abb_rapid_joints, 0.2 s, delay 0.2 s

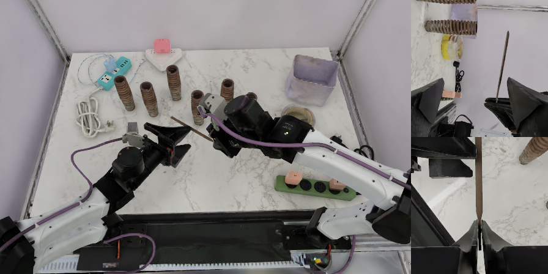R joints 55 76 73 -39 0 0, 198 -3 228, 40 62 -67, 84 -55 0, 6. L joints -41 46 13 26 -8 -89, 231 86 197, 83 -55 -12, 9 -8 99, 85. Camera -184 15 936, 49 1 -87, 2 -100 -1
T_ROB_R: MoveAbsJ [55.1,76.1,72.8,-39.5,-0.1,-0.1], vmax, fine, tool0;
T_ROB_R: g_MoveTo 5.5;
T_ROB_L: MoveAbsJ [-41.0,45.7,13.2,26.1,-7.9,-89.1], vmax, fine, tool0;
T_ROB_L: g_MoveTo 85.2;

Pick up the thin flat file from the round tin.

T_ROB_R: MoveAbsJ [55.1,75.5,72.8,-38.8,0.1,-0.1], vmax, fine, tool0;
T_ROB_R: g_MoveTo 0.0;
T_ROB_L: MoveAbsJ [-39.5,53.1,18.1,34.8,-5.8,-89.1], vmax, fine, tool0;
